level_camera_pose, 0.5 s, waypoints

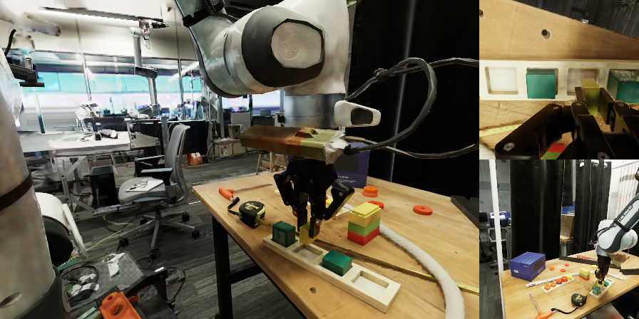R 110 201 367, -1 100 1, -67 -2 74, 16. Camera 261, -1 21 98, 100 3 0
R527550342499600501433498574016

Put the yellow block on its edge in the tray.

R527553341499600500434500576000
